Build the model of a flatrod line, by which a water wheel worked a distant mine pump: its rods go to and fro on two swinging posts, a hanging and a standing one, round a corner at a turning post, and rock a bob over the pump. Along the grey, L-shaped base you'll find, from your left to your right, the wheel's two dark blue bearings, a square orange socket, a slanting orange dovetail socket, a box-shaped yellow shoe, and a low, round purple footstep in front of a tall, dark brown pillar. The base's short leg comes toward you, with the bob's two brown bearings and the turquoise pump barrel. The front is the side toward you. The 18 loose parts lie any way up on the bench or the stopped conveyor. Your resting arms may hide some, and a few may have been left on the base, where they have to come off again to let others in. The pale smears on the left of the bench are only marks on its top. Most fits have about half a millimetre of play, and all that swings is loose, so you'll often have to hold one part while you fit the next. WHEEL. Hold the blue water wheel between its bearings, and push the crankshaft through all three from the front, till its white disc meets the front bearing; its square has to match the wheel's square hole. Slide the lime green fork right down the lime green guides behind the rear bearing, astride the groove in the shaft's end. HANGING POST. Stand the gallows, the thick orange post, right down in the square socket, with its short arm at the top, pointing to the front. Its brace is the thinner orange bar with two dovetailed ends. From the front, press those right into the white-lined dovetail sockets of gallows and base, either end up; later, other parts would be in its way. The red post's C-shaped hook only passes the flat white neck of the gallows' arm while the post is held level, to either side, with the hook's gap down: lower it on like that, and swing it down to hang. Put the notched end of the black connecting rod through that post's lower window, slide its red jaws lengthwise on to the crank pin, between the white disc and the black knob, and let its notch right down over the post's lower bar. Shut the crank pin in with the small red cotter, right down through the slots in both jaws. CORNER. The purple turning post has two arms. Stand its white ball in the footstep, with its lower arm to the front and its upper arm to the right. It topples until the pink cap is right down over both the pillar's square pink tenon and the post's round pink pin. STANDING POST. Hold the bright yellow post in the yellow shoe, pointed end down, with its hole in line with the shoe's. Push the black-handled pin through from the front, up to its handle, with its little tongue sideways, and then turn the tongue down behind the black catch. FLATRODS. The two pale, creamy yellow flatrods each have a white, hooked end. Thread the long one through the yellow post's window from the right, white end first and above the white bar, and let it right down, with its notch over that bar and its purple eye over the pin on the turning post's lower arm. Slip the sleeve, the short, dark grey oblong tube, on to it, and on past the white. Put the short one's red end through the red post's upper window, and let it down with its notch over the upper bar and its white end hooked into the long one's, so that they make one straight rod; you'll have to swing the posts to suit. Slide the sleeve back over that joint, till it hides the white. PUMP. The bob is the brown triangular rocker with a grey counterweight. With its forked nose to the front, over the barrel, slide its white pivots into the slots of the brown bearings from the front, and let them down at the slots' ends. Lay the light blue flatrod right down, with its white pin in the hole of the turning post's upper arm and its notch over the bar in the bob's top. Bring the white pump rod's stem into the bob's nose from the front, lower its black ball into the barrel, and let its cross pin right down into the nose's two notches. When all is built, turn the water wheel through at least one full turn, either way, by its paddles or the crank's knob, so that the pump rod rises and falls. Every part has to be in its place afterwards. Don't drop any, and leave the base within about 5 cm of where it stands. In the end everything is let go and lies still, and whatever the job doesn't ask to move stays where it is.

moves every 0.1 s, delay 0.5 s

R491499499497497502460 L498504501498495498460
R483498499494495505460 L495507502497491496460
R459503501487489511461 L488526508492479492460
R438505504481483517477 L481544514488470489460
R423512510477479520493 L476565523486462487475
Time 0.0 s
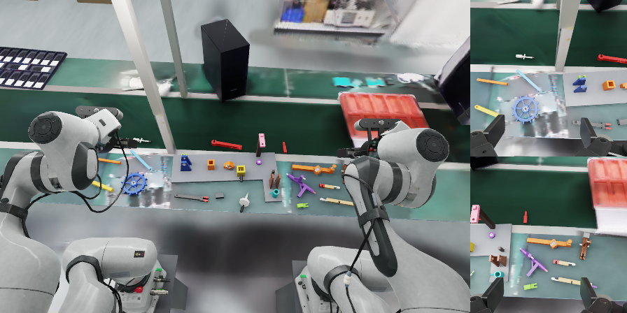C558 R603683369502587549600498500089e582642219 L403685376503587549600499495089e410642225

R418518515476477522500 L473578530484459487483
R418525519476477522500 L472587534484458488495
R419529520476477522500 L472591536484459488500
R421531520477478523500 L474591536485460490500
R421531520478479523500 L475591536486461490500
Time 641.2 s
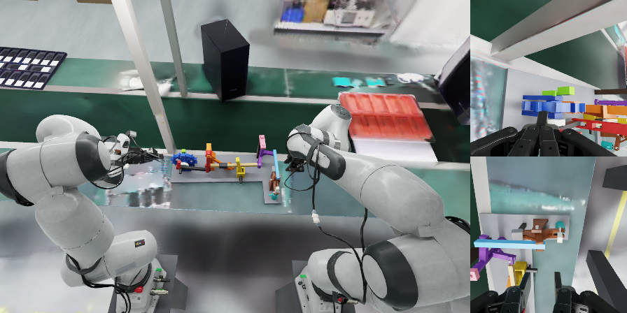C558 R555727381475597502505504400032e584615269 L417760410571559537564423501000e400624321

L501499505
L500493503
L499494501
L499494500
L499495499
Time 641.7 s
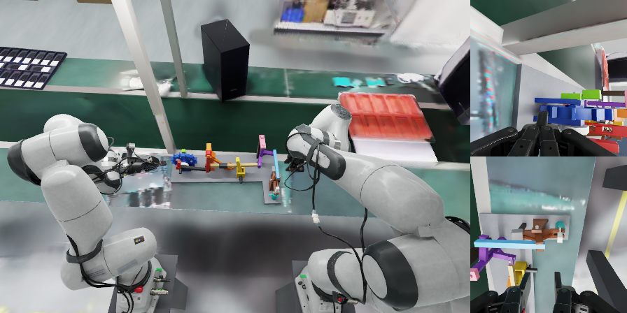C558 R555727381475597502505504400032e584615269 L418777412583543537545411502000e388640340

L499495499
L500496499
L500497499
L501497498
L501499498
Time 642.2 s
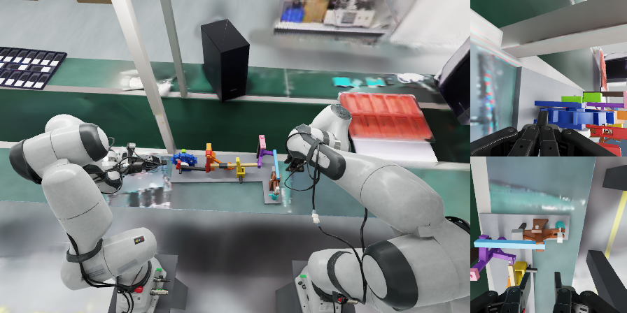C558 R555727381475597502505504400032e584615269 L418777413583541537544410501000e388641341

L501499497
L501500497
L501500497
L500500497
hold
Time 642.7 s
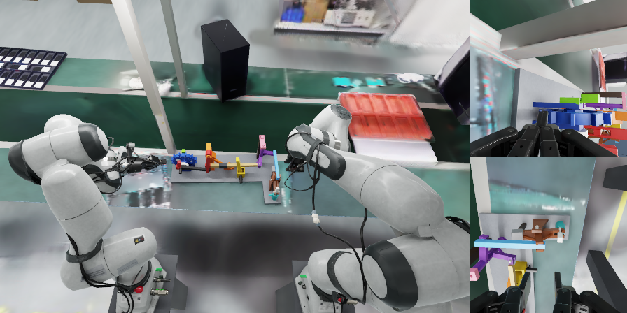C558 R555727381475597502505504400032e584615269 L418776414583541537544410500000e387641341

hold
hold
hold
hold
L506497500500500502500
L513494500500500504500
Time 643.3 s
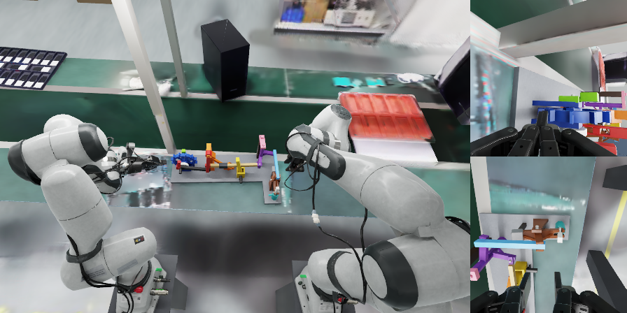C558 R555727381475597502505504400032e584615269 L418775413583541537544410501000e388640340

L519494501499500504500
L523496501499500503500
L518493502499499506500
L511491502499499510500
L506487502499498513500
L505482502499498514500
L506480501500498514500
L508479501500498514500
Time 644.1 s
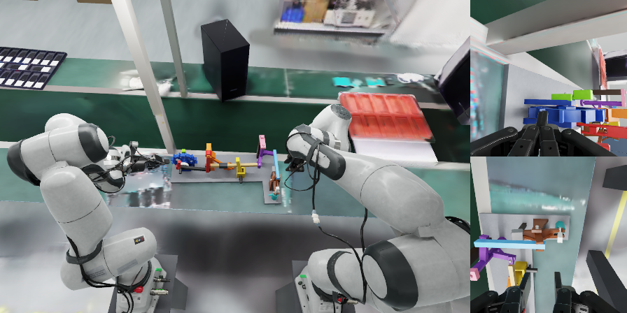C558 R555727381475597503505504400032e584615269 L423773413583543536546411500000e390638338

L510481500500498514500
L512482501500499513500
L514484501500499513500
L515485501500499513500
L516486501499499513500
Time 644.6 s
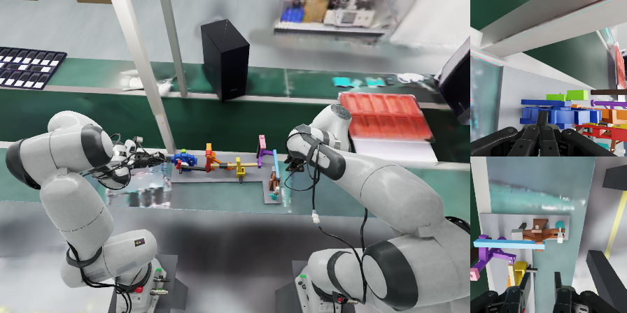C558 R555727381475597503505504400032e584615269 L424769413575555536559419500000e397631332

L517486501500499513500
L518487501500499513500
L518487501500499513500
L519488501500500513500
L519489501499500513500
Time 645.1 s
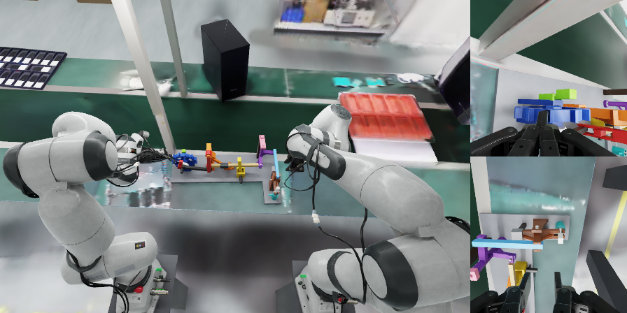C558 R555727381475597503505504400032e584615269 L427763413564568536572431501000e405624322

L521490501499501513500
L522492501499501513500
L525494502500501513500
L527495502500501512500
L528495502500501510500
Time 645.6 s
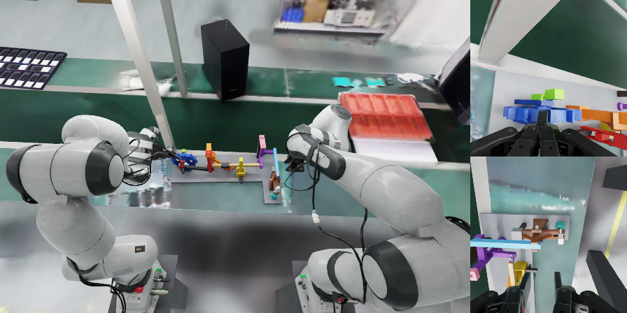C558 R555727381475597503505504400032e584615269 L433759413551578537583444502000e411620315

L529495502500501508500
L524486502500500505500
L520478501
L504472501500500499500
L490469500501501496500
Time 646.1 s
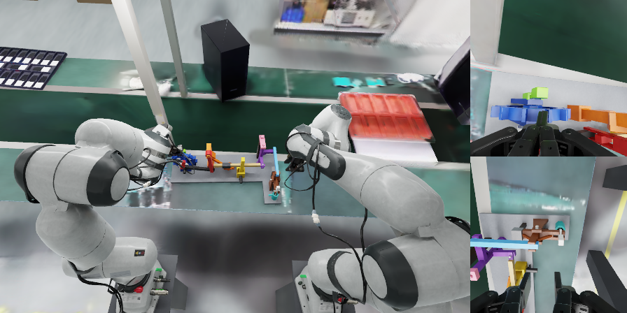C558 R555727381475597503505504400032e584615269 L440757413537586536591459503000e416619312

L474477498500501491500
L463486497500502487500
L451502498501502479500
L445514500502502473500
L448524504502502472500
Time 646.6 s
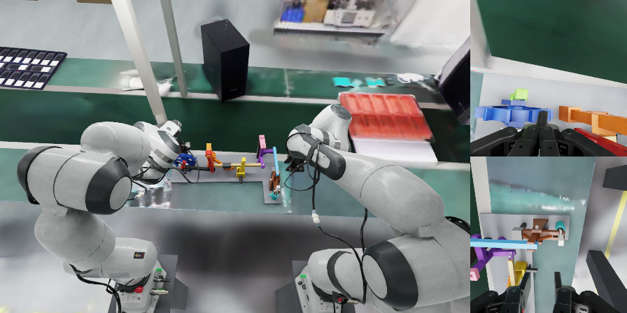C558 R555727381475597503505504400032e584615269 L446752414532588536593464504000e418618309

L452532509502501473500
L464544514502501474500
L473553519502501473500
L485560522502501474500
L492564522502501475500
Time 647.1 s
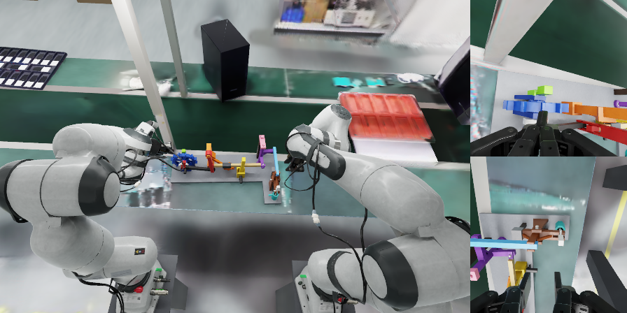C558 R555727381475597502505504400032e584615269 L429749410551578536583444504000e412617306

L500558522502501480500
L505549520502501484500
L504532519502501490500
L503518517503500495500
L500508515503500498500
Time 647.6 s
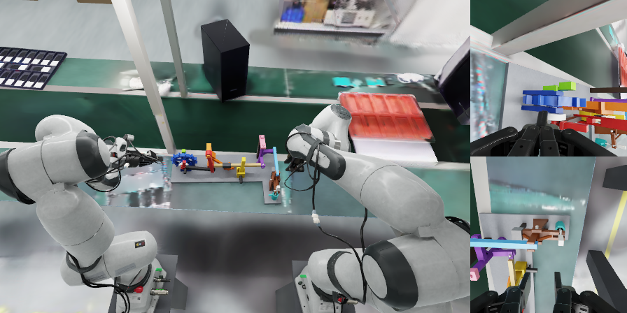C558 R555727381475597502505504400032e584615269 L417762408574556537559419503000e399625323

L500503513503500499500
L499502511503500499500
L499503509
L500504507
L500506505
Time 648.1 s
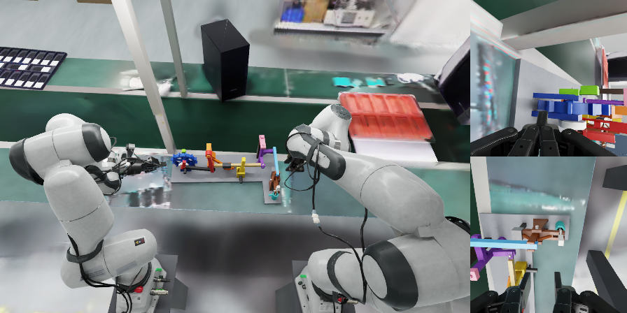C558 R555727381475597502505504400032e584615269 L418775410583543536545411503000e390639340

L500507503
L500505501
L500503501
hold
hold
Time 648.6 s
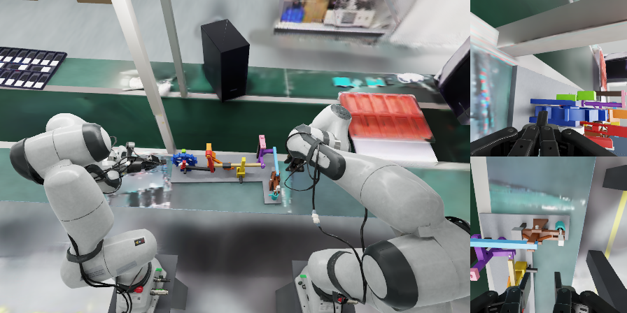C558 R555727381475597502505504400032e584615269 L418774413583542537545411501000e390639340

L500498499
L500498499
L500498499
L500498499
L500498499
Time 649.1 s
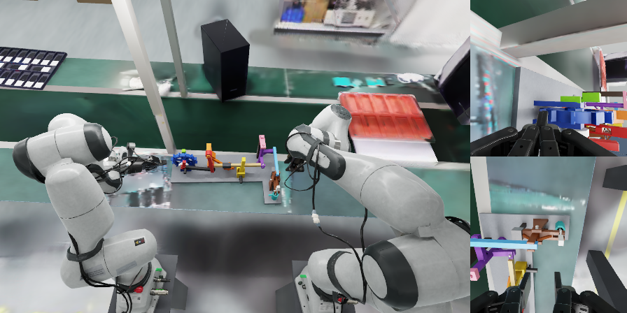C558 R555727381475597502505504400032e584615269 L418776413583541537544410501000e390641342

L500498499
L500498499
L506495499
L511493499500499502500
L518492498
L524493497
L519491495499500506500
L513489494499500509500
L507485494499500513500
L504481494499500514500
L505478494498499515500
L506478494498499515500
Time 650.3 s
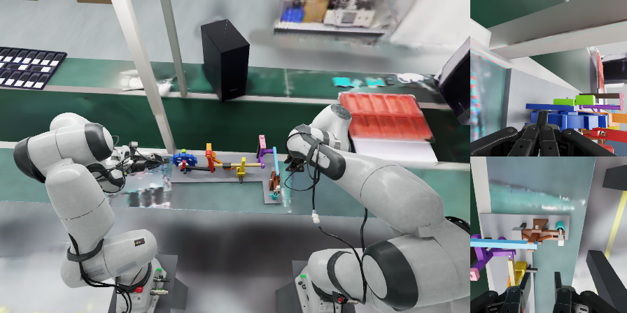C558 R555727381475597502505504400032e584615269 L422774415583541538544410500000e391640341

L508479493497499515500
L509480492497499515500
L511482492497499515500
L511483492498499514500
L512484492498499514500
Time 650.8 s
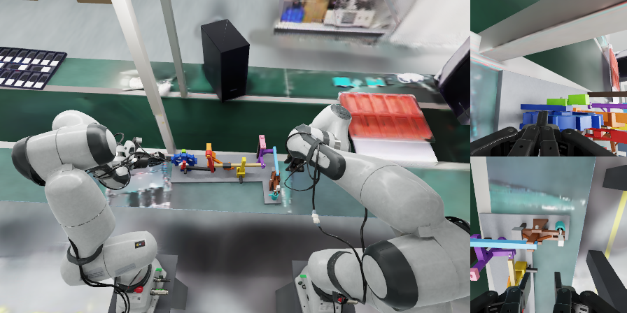C558 R555727381475597502505504400032e584615269 L424770415577551537556417499000e398633335

L512485493498499514500
L512485494498499515500
L513485494498499515500
L514486494498499515500
L514486493498500515500
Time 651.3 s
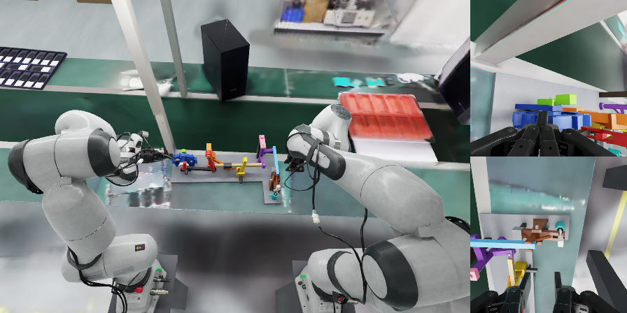C558 R555727381475597502505504400032e584615269 L428764415567564537569428500000e405625325

L513488493498500515500
L513489494499500515500
L516490495499500515500
L518491496499500515500
L521492497500500514500
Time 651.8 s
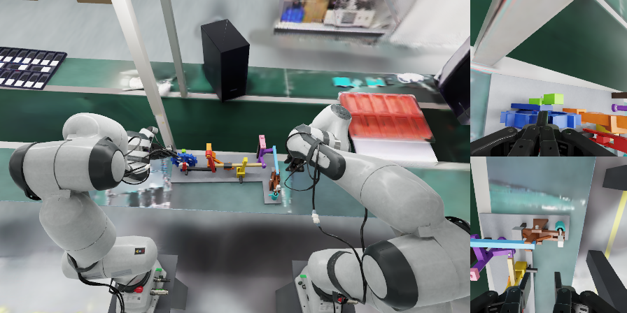C558 R555727381475597502505504400032e584615269 L433760415555575537580440502000e411621318

L522494497500500513500
L522492497500500510500
L521489498500499507500
L514478499501499504500
L507469500501499503500
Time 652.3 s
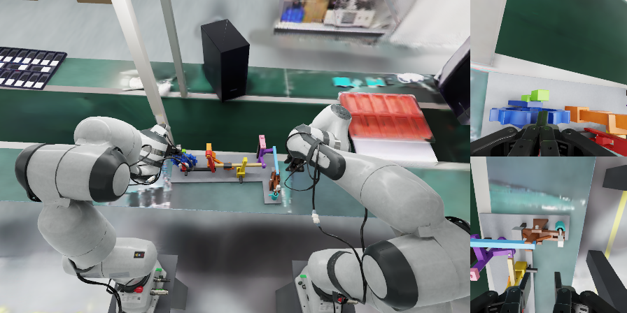C558 R555727381475597502505504400032e584615269 L440758414542584535589455502000e416620314

L490465499502500499500
L476465497502500496500
L462477494501500490500
L454487494501501486500
L445502495502501480500
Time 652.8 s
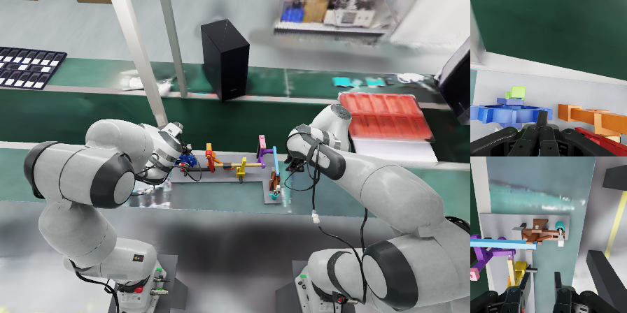C558 R555727381475597502505504400032e584615269 L448756414534588534593463503000e419619312

L440513497502501475500
L444523500502500475500
L450532504501500476500
L463544509501500477500
L472552513500500476500
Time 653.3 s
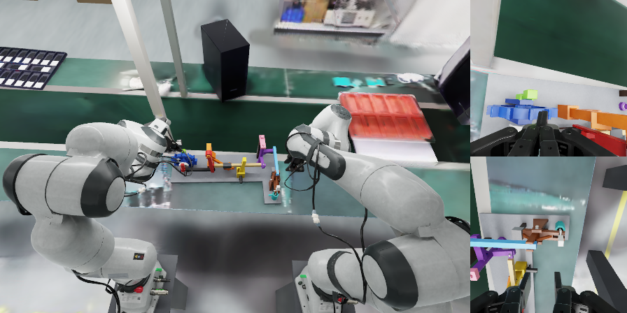C558 R555727381475597502505504400032e584615269 L438749413543583535588453503000e415617306

L483559515500501477500
L491562514500501478500
L499554513500501482500
L505545512500501486500
L505528511500501491500
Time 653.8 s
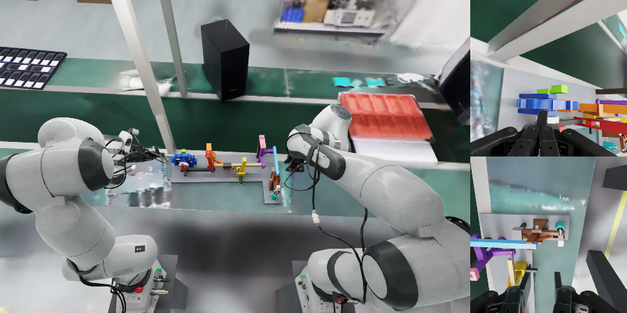C558 R555727381475597502505504400032e584615269 L420754409566565537570428502000e406620314

L504514510501501496500
L502504508
L500500506
L500500503
L500500502
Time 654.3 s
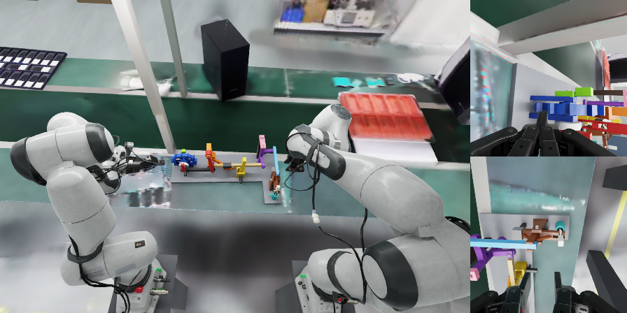C558 R555727381475597502505504400032e584615269 L417772411581545537548412502000e394636338

hold
hold
hold
hold
hold
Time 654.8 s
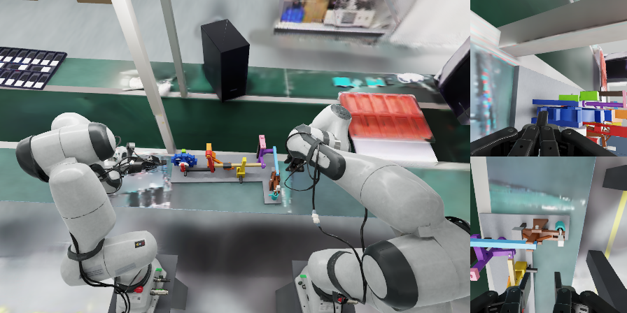C558 R555727381475597502505504400032e584615269 L418775413583542537545411501000e392640342

hold
L504507500499500497500
L509513500499500495500
L515518501500500492500
L518522501500500491500
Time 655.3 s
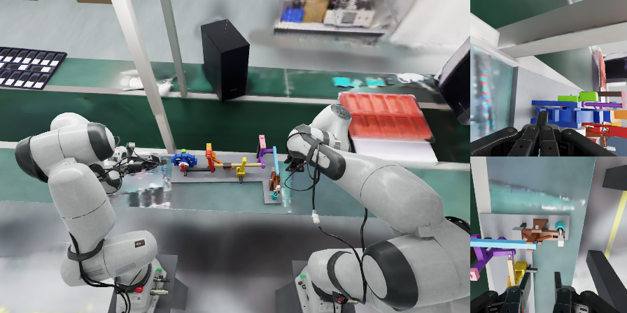C558 R555727381475597502505504400032e584615269 L418775413583541537544410500000e392641342

L517515502500500493500
L515506502500500496500
L507493502500500501500
L500483501500500505500
L496478500499500510500
L496476498499500514500
L500474493497500515500
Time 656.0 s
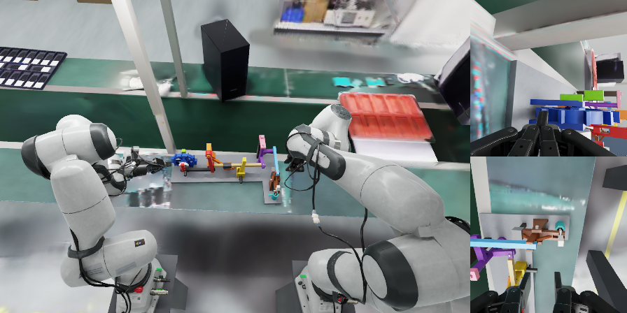C558 R555727381475597502505504400032e584615269 L424780413586534537537407501000e390646346

L504473489496500516500
L507473487496500516500
L509474487496500515500
L511475486496500515500
L512476487496500515500
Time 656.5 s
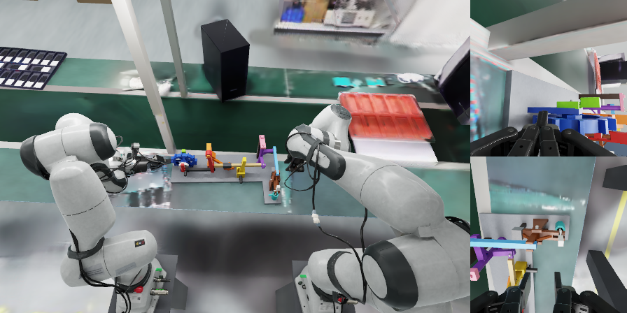C558 R555727381475597502505504400032e584615269 L423777416584539539543410498000e392643344

L512478487497500515500
L512478488497499515500
L513479488497499515500
L513480488497499515500
L514480488497499514500
